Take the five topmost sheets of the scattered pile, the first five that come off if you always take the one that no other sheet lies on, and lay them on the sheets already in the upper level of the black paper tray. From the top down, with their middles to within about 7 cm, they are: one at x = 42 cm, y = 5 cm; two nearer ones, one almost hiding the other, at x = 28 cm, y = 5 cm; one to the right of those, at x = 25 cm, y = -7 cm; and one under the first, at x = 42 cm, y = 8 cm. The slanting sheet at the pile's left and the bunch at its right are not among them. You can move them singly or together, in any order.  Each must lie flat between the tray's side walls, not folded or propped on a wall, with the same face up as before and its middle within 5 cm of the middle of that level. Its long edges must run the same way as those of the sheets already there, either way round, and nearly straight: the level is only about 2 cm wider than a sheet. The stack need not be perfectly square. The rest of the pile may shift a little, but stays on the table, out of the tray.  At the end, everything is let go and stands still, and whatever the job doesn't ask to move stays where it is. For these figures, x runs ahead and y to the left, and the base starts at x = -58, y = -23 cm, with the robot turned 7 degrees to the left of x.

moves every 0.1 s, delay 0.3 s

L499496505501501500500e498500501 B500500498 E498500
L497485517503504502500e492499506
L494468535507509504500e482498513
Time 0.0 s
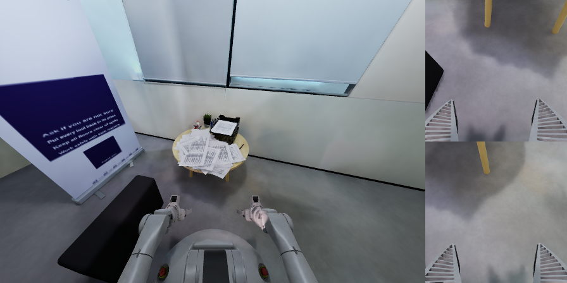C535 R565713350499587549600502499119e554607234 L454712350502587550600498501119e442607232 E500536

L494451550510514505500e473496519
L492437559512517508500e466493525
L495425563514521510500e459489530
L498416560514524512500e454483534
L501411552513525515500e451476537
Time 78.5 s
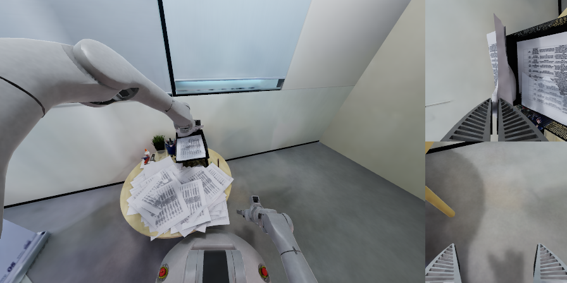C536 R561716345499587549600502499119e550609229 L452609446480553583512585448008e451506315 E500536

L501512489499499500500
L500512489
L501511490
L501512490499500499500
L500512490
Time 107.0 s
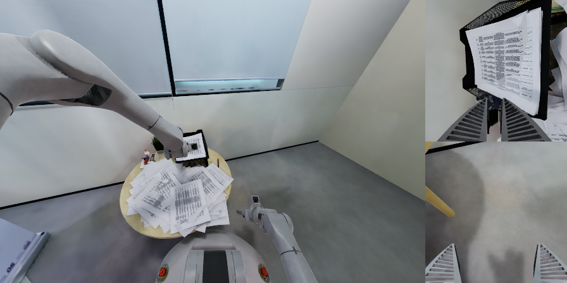C536 R561716345499587549600502499119e550609229 L449629408480559578514581443019e439503314 E500536

L500497502
L501498501
hold
hold
hold
L507515482495500498500e498501500
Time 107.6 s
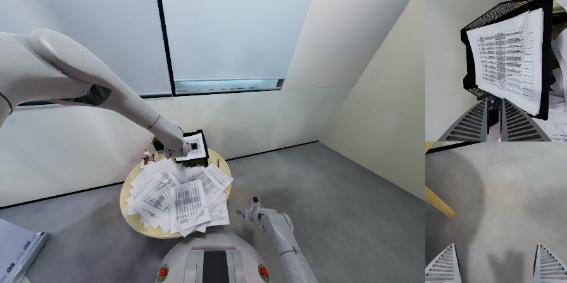C536 R561716345499587549600502499119e550609229 L449628408480559578514581443019e439503314 E500536

L525552432481500492500e497502500
L548588364463500487500e495504500
L537561398473500490500e496504501
L541551373469500490500e495505501
L552547323459500487500e494505501
L538530369470501491500e496504501
L528509394476501493500e496504500
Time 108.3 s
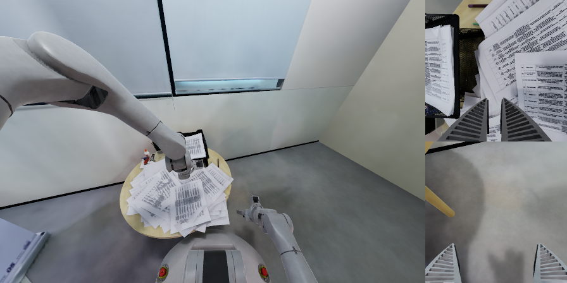C536 R561716345499587549600502499119e550609229 L464653368489586550524551417019e437504314 E500536

L523502409480500494500e496503500
L513501442488500496500e498503500
L506501486497500498500
L502501497
L502501499
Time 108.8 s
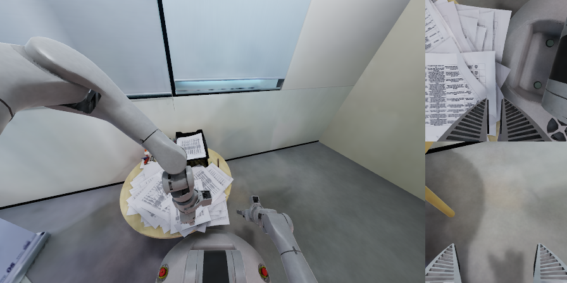C536 R561716345499587549600502499119e550609229 L479662310502600506527505404019e435505314 E500536

hold
hold
hold
hold
hold
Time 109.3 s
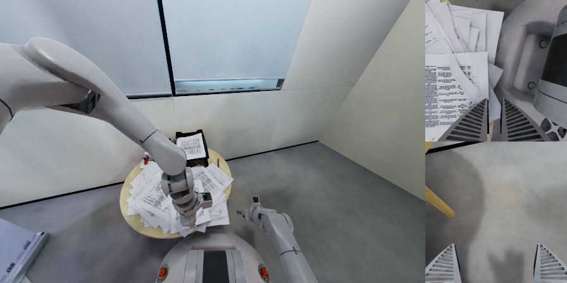C536 R561716345499587549600502499119e550609229 L480663308503600504527503404019e435505314 E500536

L502505502
L503510505
L504513505
L505513505500500501500
L505513505
L505513505
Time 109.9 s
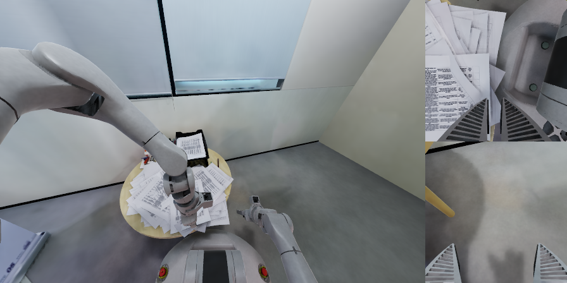C536 R561716345499587549600502499119e550609229 L481665309503600504528503404019e436507315 E500536

L504511504
L505511504
L506512505501500500500
L507513505
L506513506
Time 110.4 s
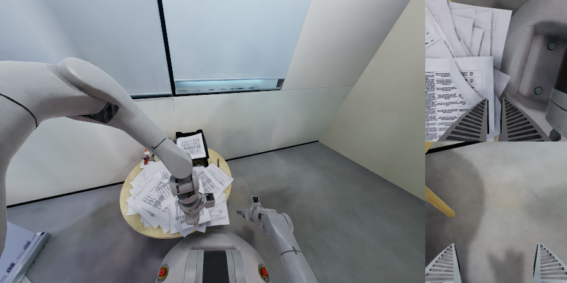C536 R561716345499587549600502499119e550609229 L483671312502600504528504404019e440512317 E500536

L506513507
L506513506
L505510505
L504511502
L503513500
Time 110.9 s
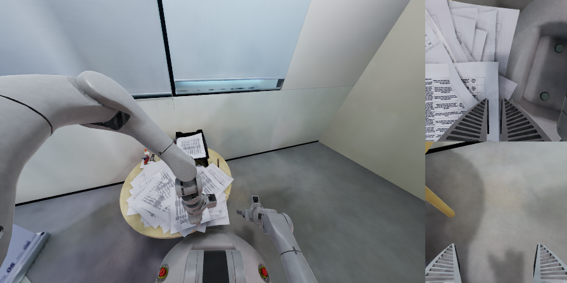C536 R561716345499587549600502499119e550609229 L485677315502600505528504404019e444518318 E500536

L501513498
L500511498
L501509498
L501505499500500501495
L500502499500500501495
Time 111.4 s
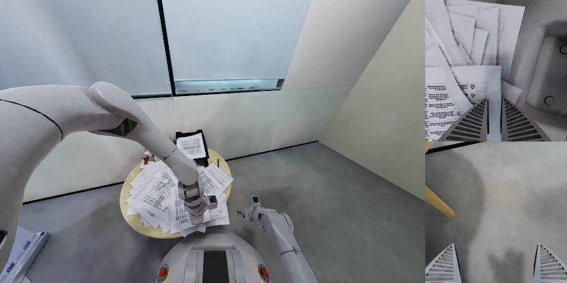C536 R561716345499587549600502499119e550609229 L486683317502600505528505404019e446522319 E500536

L500500500500500501495
L499500500500500500495
L499500499500500500495
L499500499500500500495
L499500499500500500495
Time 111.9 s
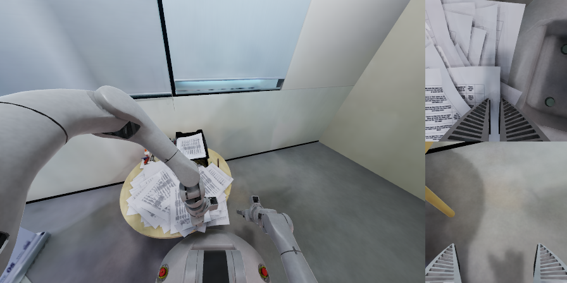C536 R561716345499587549600502499119e550609229 L486685316502600505528505404012e447524319 E500536

L499500499500500500495
L499500500500500500495
L500500500500500500508
L500494501
L500488501
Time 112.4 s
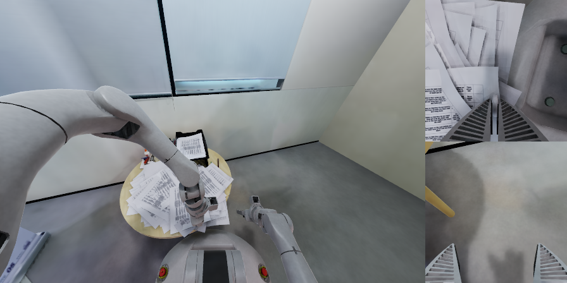C536 R561716345499587549600502499119e550609229 L486685316502600505528504404008e447524319 E500536

L499484502
L499483503
L500483503
L500489503
L500489503
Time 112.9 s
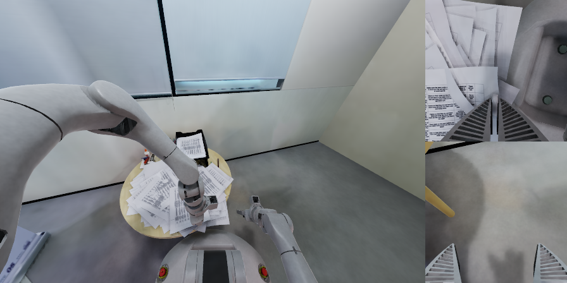C536 R561716345499587549600502499119e550609229 L486681316502600505528504404008e446521318 E500536

L500486502
L500483502
L499483502
L500483502
L500489501
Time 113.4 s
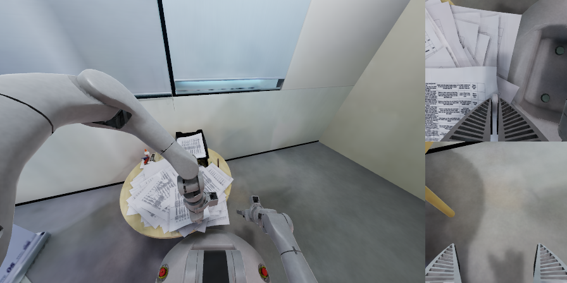C536 R561716345499587549600502499119e550609229 L486675317502600505528505404008e444516318 E500536

L500495501
L500498499
hold
hold
hold
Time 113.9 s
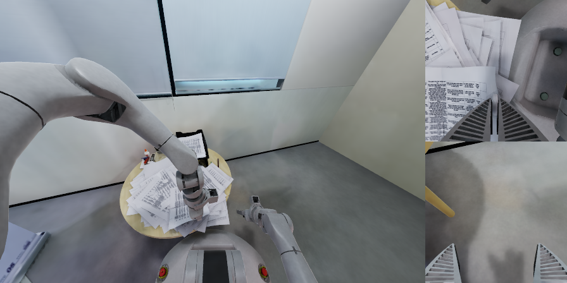C536 R561716345499587549600502499119e550609229 L486670317502600506528505404008e443511317 E500536

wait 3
L499497504e502497499
L497491516502500501500e504488497
L493481534504501502500e507476494
L489468550505501502500e509463489
L485454565506502502500e511453483
L483440575508502503500e513446476
L480425579509501503500e515442469
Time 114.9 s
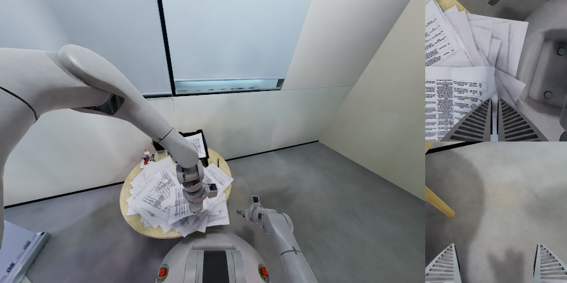C536 R561716345499587549600502499119e550609229 L484665324501600506527506404008e445505315 E500536

L477412578509500504500e515441462
L478400574510499504500e515443456
L476393565511499504500e515447452
L475389555511498504500e514452449
L478391543510498503500e514460449
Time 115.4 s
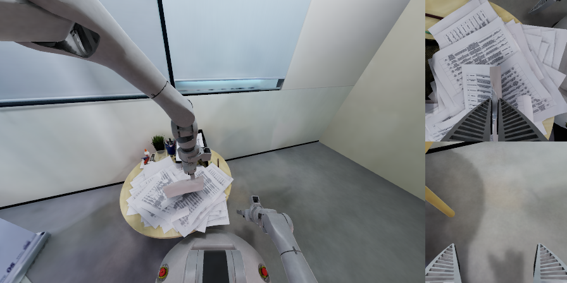C536 R561716345499587549600502499119e550609229 L474633356496599516526516405008e451480302 E500536

L481399531509497502500e512468452
L485413521509498502500e510475458
L490433513507499502500e507483468
L494458507504499501500e505490480
L496481505e503496491
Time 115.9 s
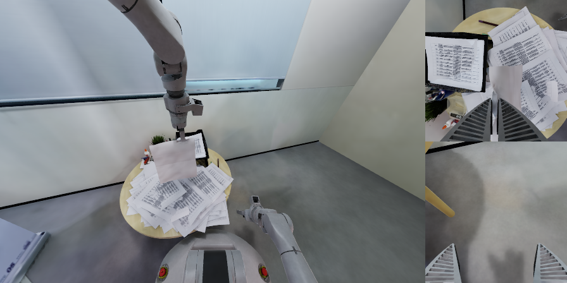C536 R561716345499587549600502499119e550609229 L463584374490596528530529409008e457461280 E500536

L497494503
L498499502
L499499502
L499499502
L499499502
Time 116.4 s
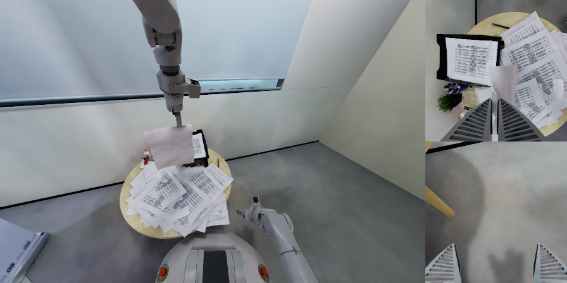C536 R561716345499587549600502499119e550609229 L461570377489594532531534411008e459457273 E500536

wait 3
L500500504e500500501
L499500514502500500500e501503506
L498501528504500501500e503508514
L496501543507500502500e506513522
L494503555508499502500e508519529
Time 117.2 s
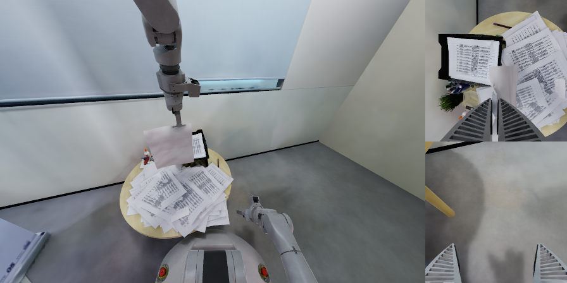C536 R561716345499587549600502499119e550609229 L460569378489594533530535411008e459457274 E500536

L493504564509499503500e509525534
L493506571510500503500e510531538
L493507574512500504500e512537539
L494508576513500505500e513542539
L496509575513501505500e513548538
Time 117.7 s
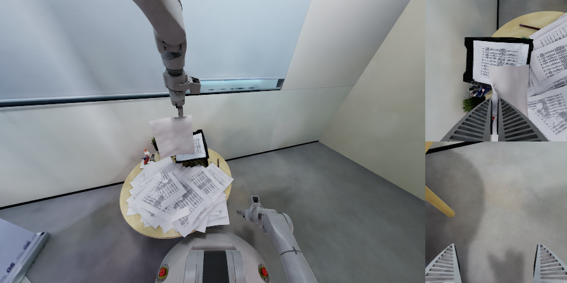C536 R561716345499587549600502499119e550609229 L457568404485588545530548417008e462466286 E500536

L497511573513502505500e513552536
L502511568513502505500e513555531
L506510561514503505500e514557527
L509511553513503505500e513557521
L516509546513504505500e513557516
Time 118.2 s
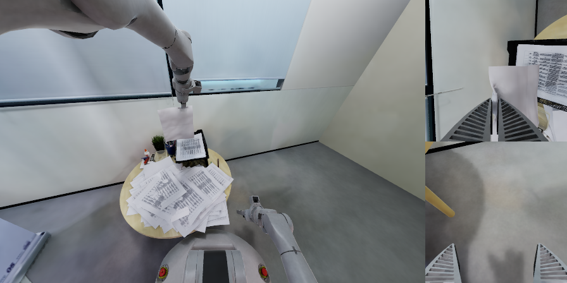C536 R561716345499587549600502499119e550609229 L454568442479573565524569431008e468487303 E500536

L516510538512503504500e512555512
L519509530511504503500e511550507
L515508522510503502500e509545503
L519506516509503502500e509538500
L520504511507503501500e507531499
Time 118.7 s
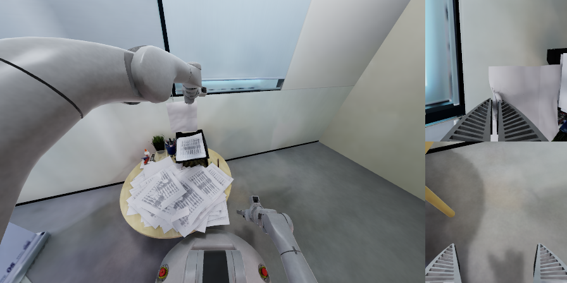C536 R561716345499587549600502499119e550609229 L459569466477553582514585449008e474513312 E500536

L512506507505502501500e504522499
L508504504503501500500e503512499
L504503501e501505499
L499502500
L495503499
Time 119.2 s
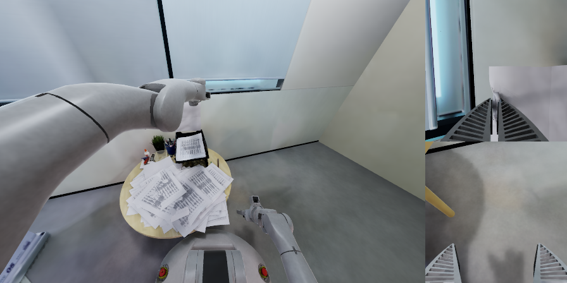C536 R561716345499587549600502499119e550609229 L465569473479541589509591460008e477529312 E500536

L496503499
L497502499
L498501500
hold
hold
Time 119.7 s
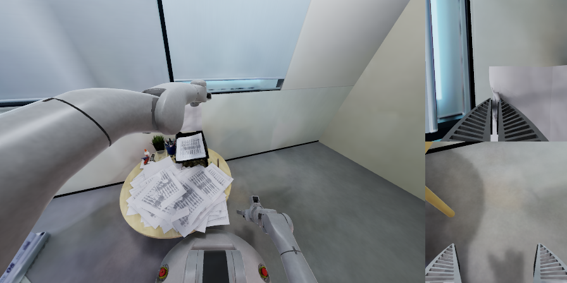C536 R561716345499587549600502499119e550609229 L466570473480540589509592461008e478530312 E500536

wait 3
L499506500
L499512500
L499515500
L500515501
L501512501e499498501
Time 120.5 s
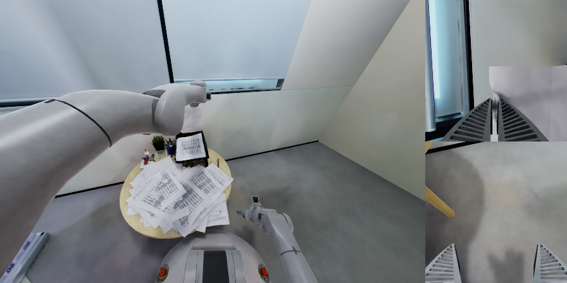C536 R561716345499587549600502499119e550609229 L465571473479541589510591460008e478531312 E500536

L502512501e498496501
L498514500499501500500
L496517500
L500517500498501500500
L503515500e497500501
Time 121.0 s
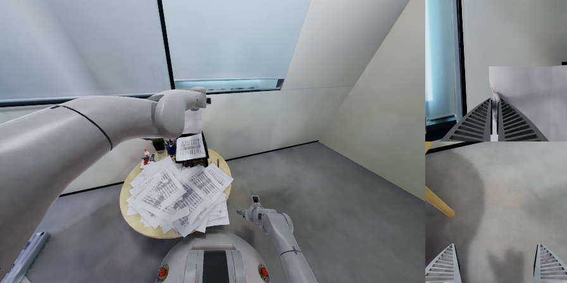C536 R561716345499587549600502499119e550609229 L466577473480540589509591461008e477532312 E500536

L503511495e496484503
L502510491
L501501489499500501500
L502498489e483462504
L501501488499500500500e482469504
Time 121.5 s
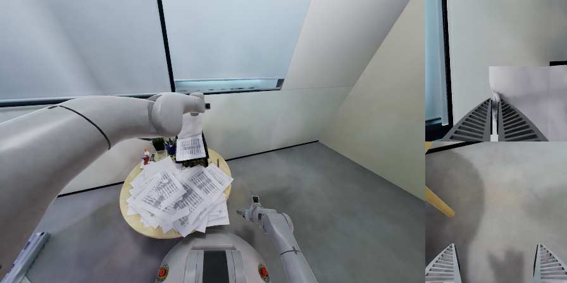C536 R561716345499587549600502499119e550609229 L466587471481543588509590458008e475530313 E500536

L493504488
L497504488
L502504488499500499500
L501501493
L500501494
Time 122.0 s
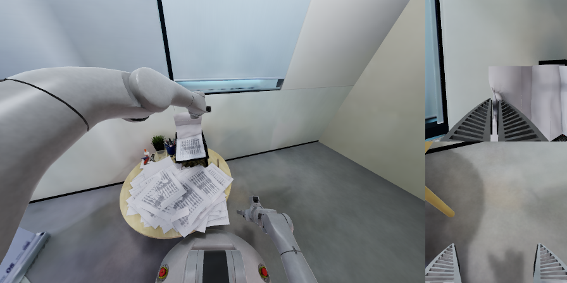C536 R561716345499587549600502499119e550609229 L467589465481544588509590456008e470516314 E500536

L501505491
L502509489499500500500
L502508489
L502507489499499499500
L502508489
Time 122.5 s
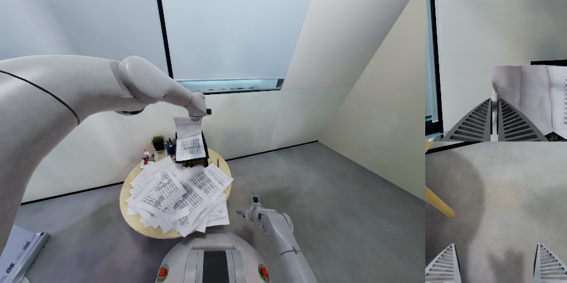C536 R561716345499587549600502499119e550609229 L468593461482546587509589455008e467512314 E500536

L501508490
L502509489499500500500
L502509489
L502507490
L501508489499500500500
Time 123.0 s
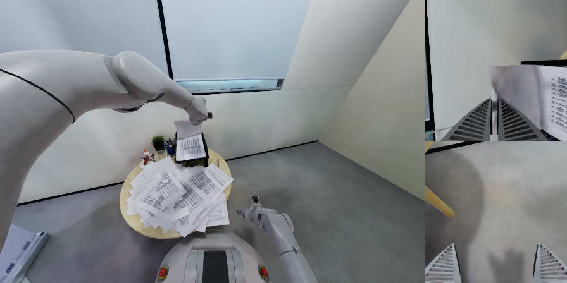C536 R561716345499587549600502499119e550609229 L469598455482548586510588454008e466510314 E500536

L502509489
L502508490499500499500
L502509489
L501508489499500500500
L502509490
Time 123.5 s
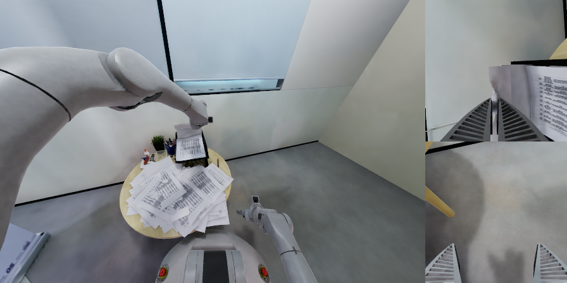C536 R561716345499587549600502499119e550609229 L470603450482549585510587452008e464508314 E500536

L502509490499500500500
L502510489
L502511489
L502511489499499499500
L502513488
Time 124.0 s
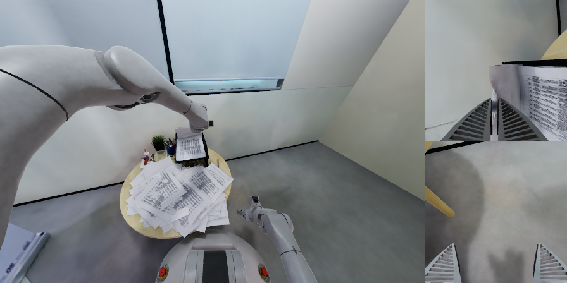C536 R561716345499587549600502499119e550609229 L471607445482551584510586450008e463508314 E500536

L501512489498500500500
L501513488
L501513489
L501513489499500500500
L502513488
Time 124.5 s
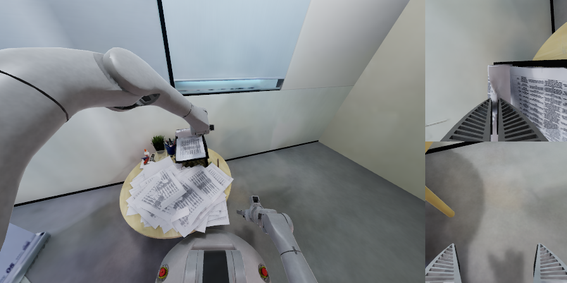C536 R561716345499587549600502499119e550609229 L472612440482552583511585449008e463508315 E500536

L502512488498499499500
L502513489
L501512490
L501513488499500500500
L502513488
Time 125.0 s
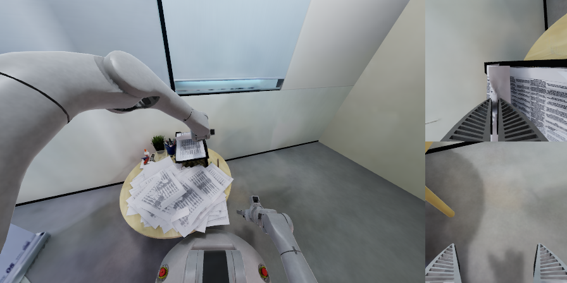C536 R561716345499587549600502499119e550609229 L473618435482554582511584447008e462510315 E500536

L502513489498500500500
L502514489
L502513488
L502513488
L502513489498500499500
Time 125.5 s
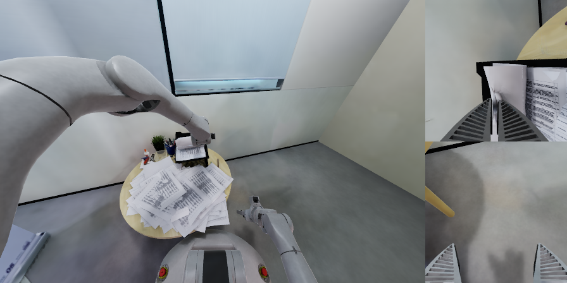C536 R561716345499587549600502499119e550609229 L474624431482555581511583446008e462511316 E500536

L502513489
L503513489
L504513488
L504514488499500499500
L504514489
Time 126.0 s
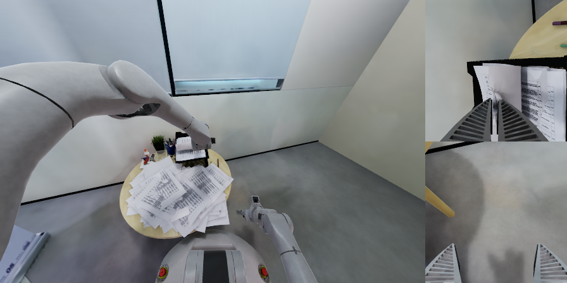C536 R561716345499587549600502499119e550609229 L475629426482557580512582444008e461513316 E500536

L503513490498500499500
L504505488498500500514
L504497486499500500512
L503490488501500500507
L501492494
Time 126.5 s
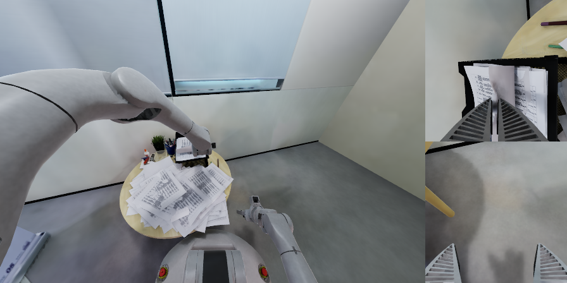C536 R561716345499587549600502499119e550609229 L476635421483559579512581443010e461515316 E500536

L501492493
L501491490
L502489488
L502489489
L502489489
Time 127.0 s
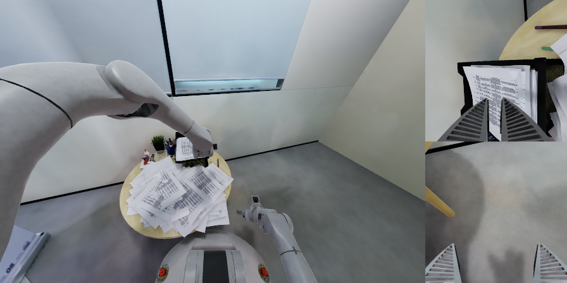C536 R561716345499587549600502499119e550609229 L478633415483559579512581443019e460512316 E500536

L502489489e503486495
L501491491e505487495
L503493497
L502496500
L501498500
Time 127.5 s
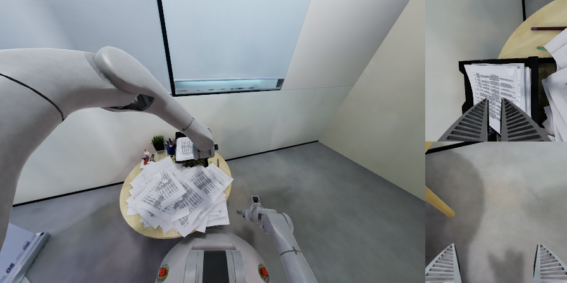C536 R561716345499587549600502499119e550609229 L478629409482559579512581442019e459507315 E500536

L501498500
hold
hold
hold
hold
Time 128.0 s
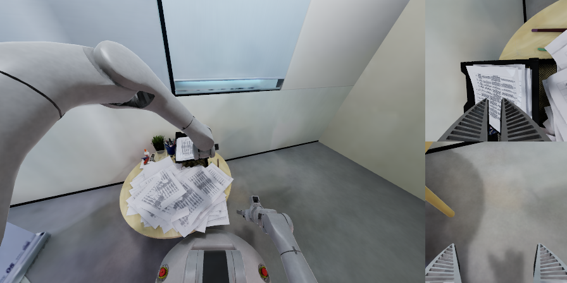C536 R561716345499587549600502499119e550609229 L479628409483558579512581443019e460506314 E500536

L495503498498499500500e496499500
L483512492495497499500e486499502
L465524483490494497500e472500504
L449535471484492495500e458501504
L439542459480489494500e447502502
L435545447478487492500e440505498
L438547435477486490500e435508493
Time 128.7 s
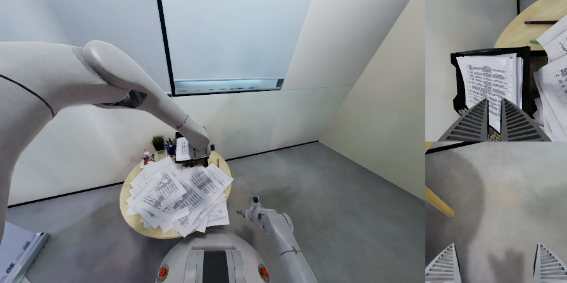C536 R561716345499587549600502499119e550609229 L471634404481566572518575436019e453506315 E500536

L443545424476485489500e432511487
L452540417476485488500e433513480
L462533415478486486500e436513475
L473526418480486486500e442513471
L483518427482488487500e451513470
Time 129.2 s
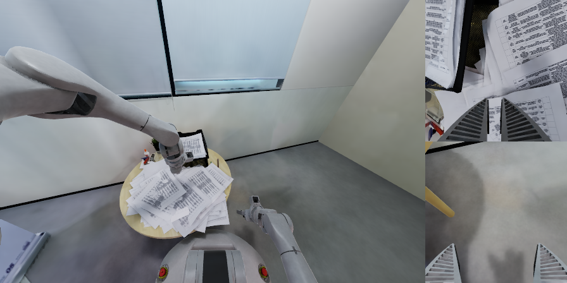C536 R561716345499587549600502499119e550609229 L443655375482591537543541420019e424508312 E500536

L490511439486490489500e461512472
L494507452489492492500e471510477
L497504470493495495500e483507485
L497503486497498498500e492503493
L498502495
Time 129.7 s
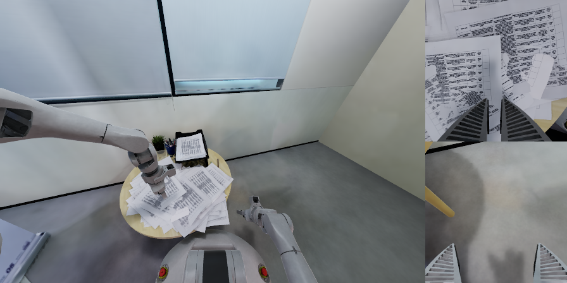C536 R561716345499587549600502499119e550609229 L435665340500600506563505423019e401514300 E500536

L499501498
hold
hold
L499505502
L499511504
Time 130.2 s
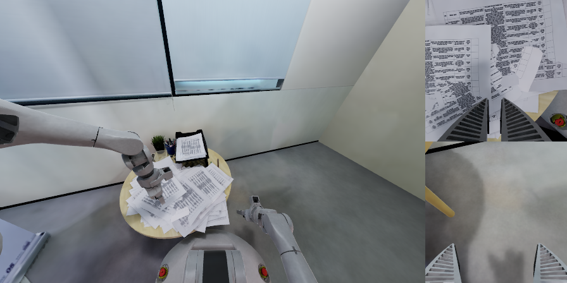C536 R561716345499587549600502499119e550609229 L434666335502600502566500425019e397515297 E500536

L500515505
L501515504
L501515505500499500500
L500510503
L500511502
L501513504
